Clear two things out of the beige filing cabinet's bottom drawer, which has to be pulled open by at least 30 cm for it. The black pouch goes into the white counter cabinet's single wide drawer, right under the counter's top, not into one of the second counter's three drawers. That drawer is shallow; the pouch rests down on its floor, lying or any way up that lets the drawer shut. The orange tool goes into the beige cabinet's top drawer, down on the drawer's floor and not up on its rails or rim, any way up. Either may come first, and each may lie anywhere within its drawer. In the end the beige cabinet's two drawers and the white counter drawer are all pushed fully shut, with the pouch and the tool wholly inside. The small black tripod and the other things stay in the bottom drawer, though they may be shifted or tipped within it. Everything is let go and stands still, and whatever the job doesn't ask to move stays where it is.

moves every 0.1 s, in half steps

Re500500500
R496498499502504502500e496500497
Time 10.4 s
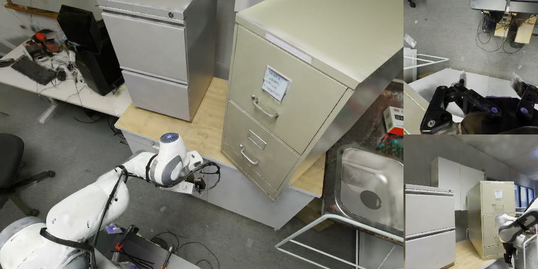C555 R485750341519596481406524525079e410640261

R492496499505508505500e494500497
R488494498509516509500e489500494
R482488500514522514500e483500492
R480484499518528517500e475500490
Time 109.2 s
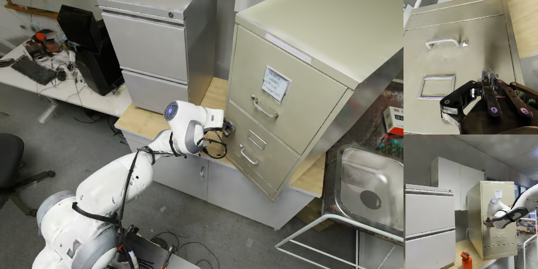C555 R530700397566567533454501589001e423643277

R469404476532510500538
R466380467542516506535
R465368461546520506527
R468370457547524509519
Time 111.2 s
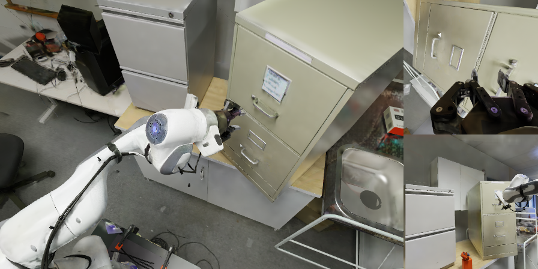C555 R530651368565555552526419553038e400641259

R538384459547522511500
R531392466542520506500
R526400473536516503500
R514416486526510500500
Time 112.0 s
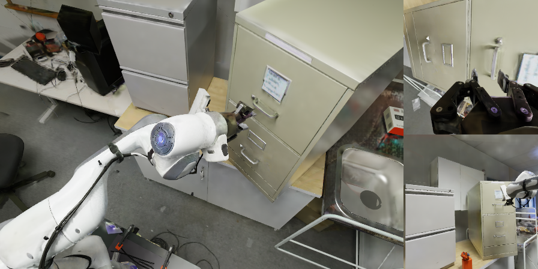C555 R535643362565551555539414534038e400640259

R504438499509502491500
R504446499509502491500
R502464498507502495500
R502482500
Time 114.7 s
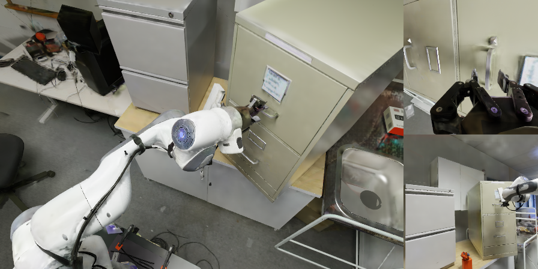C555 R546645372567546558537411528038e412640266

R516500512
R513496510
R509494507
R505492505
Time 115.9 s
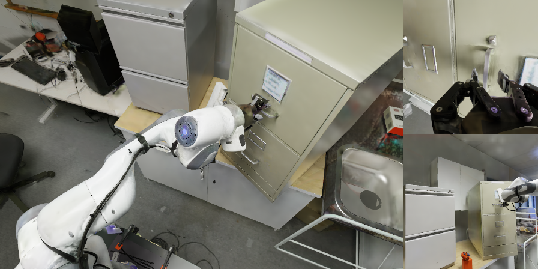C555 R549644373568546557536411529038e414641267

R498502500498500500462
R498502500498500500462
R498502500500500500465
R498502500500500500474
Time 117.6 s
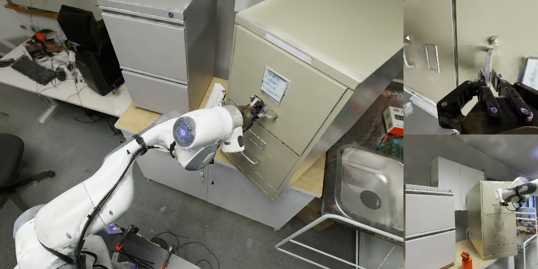C555 R547645372568547556536412530012e411640266

R397496415
R388496408
R381496401
R397496415
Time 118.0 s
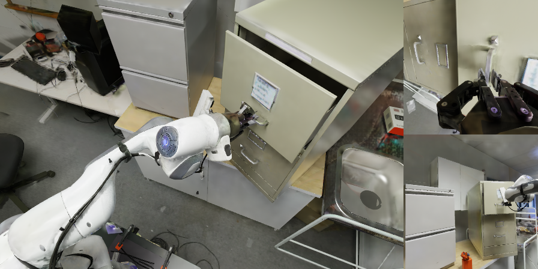C555 R538645364569547556536411530012e402640260

R395496413
R391496412
R386496407e377536428
R400496419e393534439
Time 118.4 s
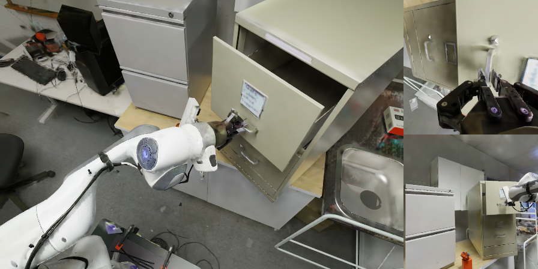C555 R528645356569546556535411530012e391642254

R396496417
R393494412
R388494408
R402494422
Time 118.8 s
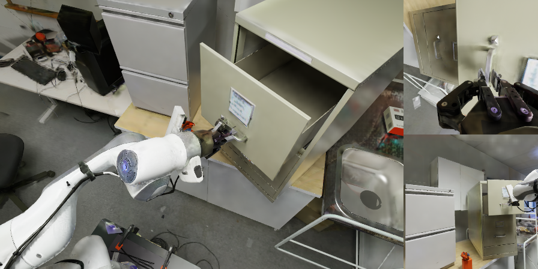C555 R519645349569547555536412530012e381646249

R398494417
R397494415
R391494410
R406494424
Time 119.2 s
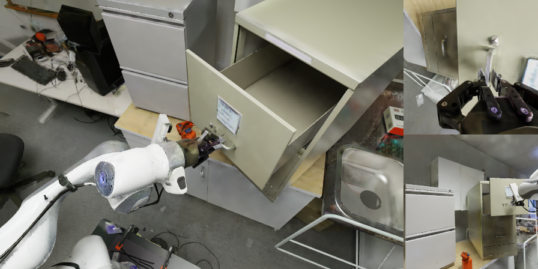C555 R510645341569547555536412531012e372651243

R402494420504496501490e404574448
R398494417504496499490e404582450
R393494412504496499490
R407494425506496499490
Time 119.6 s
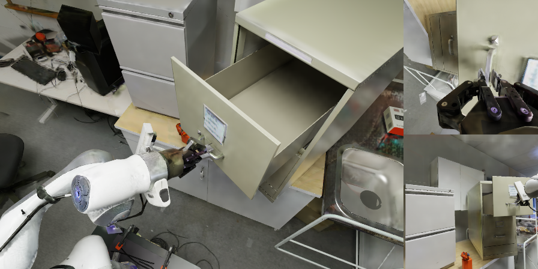C555 R501645334569548554537412531012e363658239

R404494422506496499490
R402494420506494499490
R397494415506494499490
R411494429506494499490e428588468
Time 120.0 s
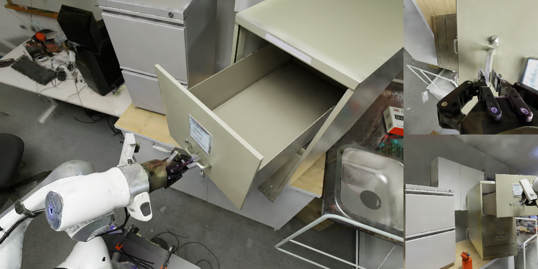C555 R491645326569548554537412531012e355666234

R407494425506496499490e427596472
R406494422506496499490
R402494420506496499490
R415494432506494499490
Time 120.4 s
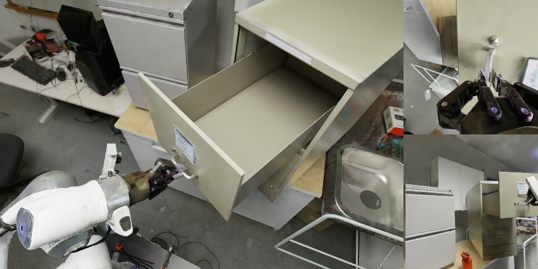C555 R482645318569548554537412531012e348675232

R418494434506494499490
R426492439506494497490
R431494444506494497490
R436494449506496497490e465572491
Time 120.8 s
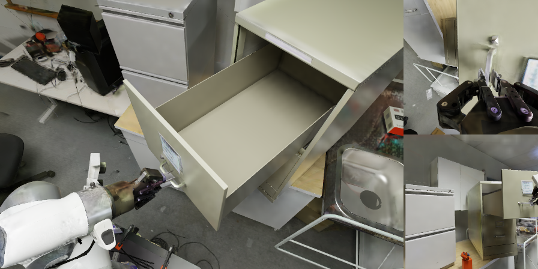C555 R475645312569548554537412531012e343683230

R444494454506496499490e469564494
R449494459506496499490
R455494463506496499490
R458492466506494499490
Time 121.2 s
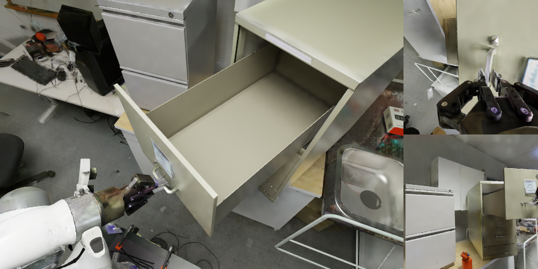C555 R471645309569548554537412531012e341687229

R460492468506494499490
R460492468506494499490
R460492468506494499490
R464492471506494499490
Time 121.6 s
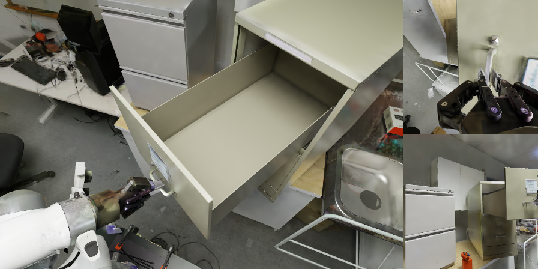C555 R469645307569548554537412531012e340690229

R467492475506494499490
R471492478506494499490
R474492480506494499490
R476492481506494499490
R476492481506494499490
R476492481506494499490
R476492481506494499490
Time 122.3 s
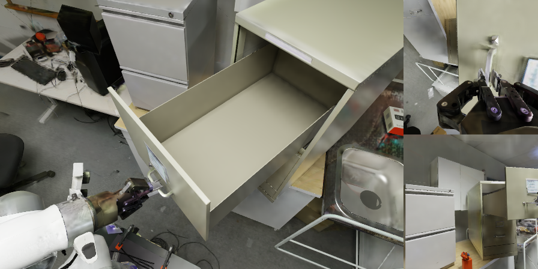C555 R468645306569548554537412531012e339691229

R487496490502498498516
R500500500500500500516
R482490485502498500516
R468486471502498500508
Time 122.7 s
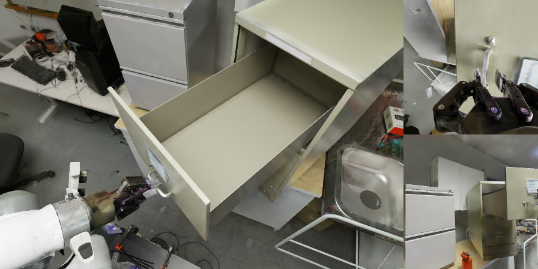C555 R467643306570547554535412531028e339691230

R441494476497500504500
R416502482495504507500
R413508490493506509500
R415520512486512512540
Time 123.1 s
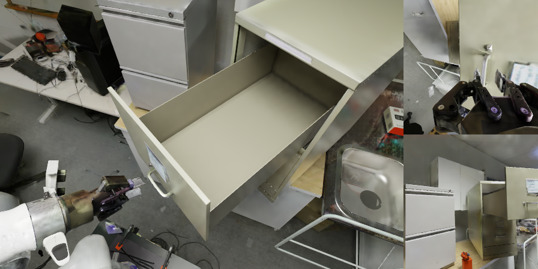C555 R456640305570548553537413532029e337695231

R425532530480516513540e472516555
R431540543478520515540e475504565
R455534532482518514540
R455532534482518514532
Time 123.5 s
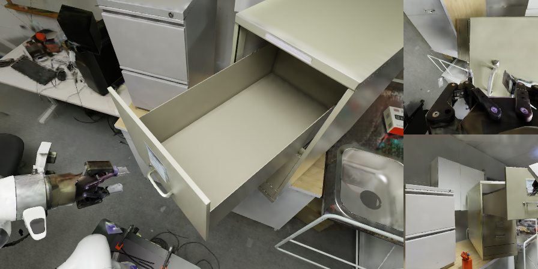C555 R446643312573556540543417537059e333698238

R448532539482516516524
R437532548481516518516
R452524538486512514508
R452524542484512516500e505468525
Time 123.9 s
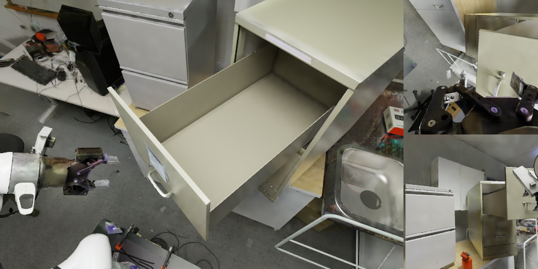C555 R437647318574561528549422539079e332697245

R451526546483512518500e508460527
R442528555481514522500
R456520540483512518500
R462522543481514518500
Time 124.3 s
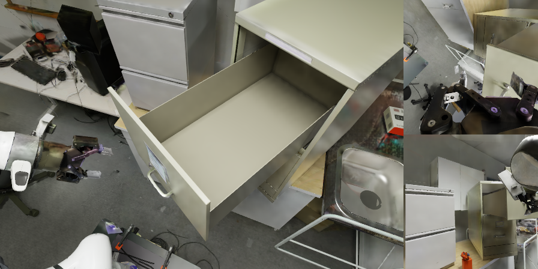C555 R429651326572567518556428542079e332694250

R463526547481514520500
R456532556479516523500
R465524546483512520500
R469526552483512522500
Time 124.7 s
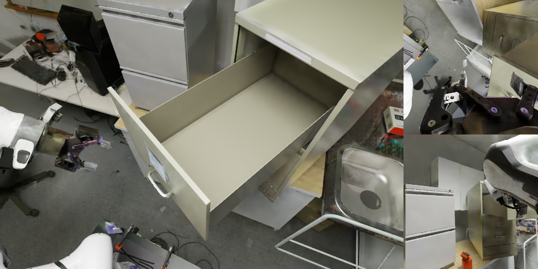C555 R423655334570572505563436543079e333689258

R469532560484510526500
R466540572482510530500
R474532559488508527500
R479534564488506529500
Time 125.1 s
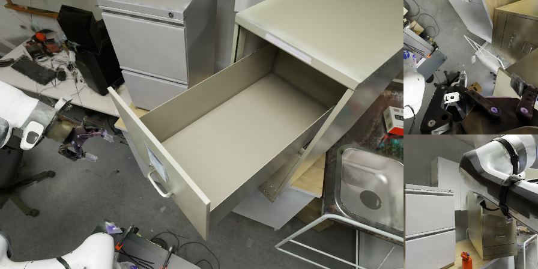C555 R420660343564577494570444544079e336684266

R483538566488506531500
R481546576487506535500
R485536563490504529500
R491538563492504531500
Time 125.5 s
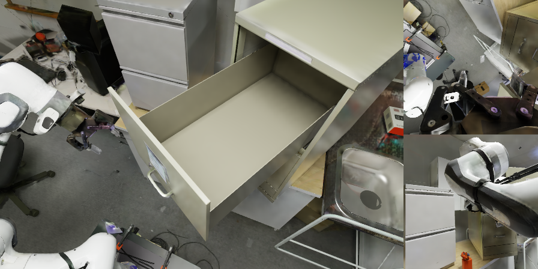C555 R420666353556582487577454544079e341678275

R495540566491502533500
R496548574491502535500
R496538560494502531500
R502540561494502531500
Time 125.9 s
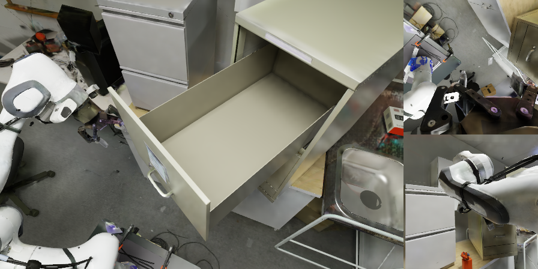C555 R422672361548586482582463545079e346673283

R503542563493502533500
R506548570493500535500
R502538555496500532500
R506538555496500532500
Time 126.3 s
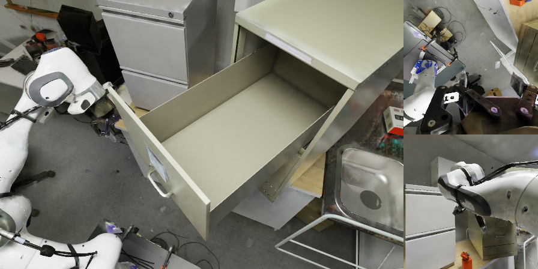C555 R426679371538590478586475545079e354668292

R508540560498500532500
R509548568495498534500
R505538553496500530500
R509540554498498530500
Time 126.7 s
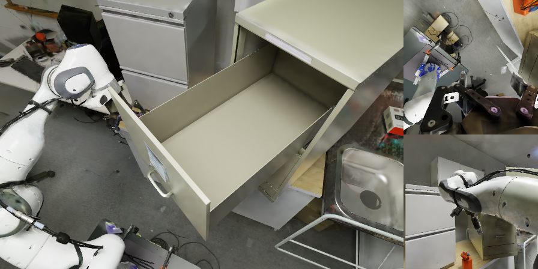C555 R431686380529593476588484545079e363666300

R510542556500498530500
R514548562500496532500
R507538549500496528500
R515540551500496526500
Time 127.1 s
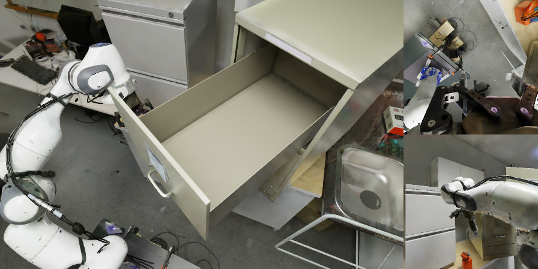C555 R436692388520595475589493546079e371665307

R517542553502492527500
R522550560502490529500
R517542549503490525500
R527544550505488523500
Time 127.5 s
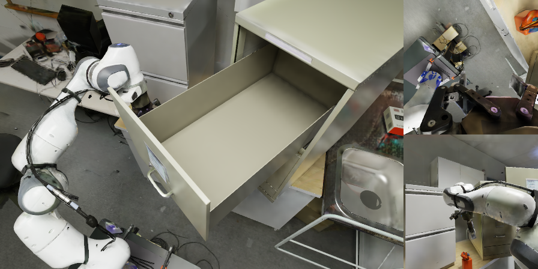C555 R440698394513596476588500547079e379665312

R533546553507486523500
R538554560509484523500
R530546549507486519500
R536548547510484517500
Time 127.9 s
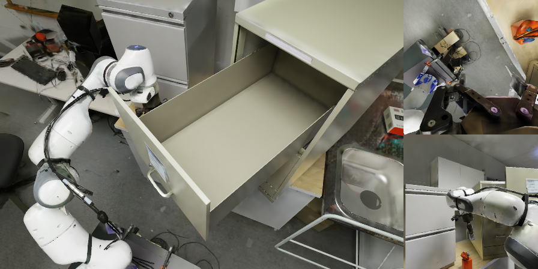C555 R447704400507597479586505551079e386666317

R541552550514482518500
R549558555516480518500
R538550544512484516500
R545552541514482514500
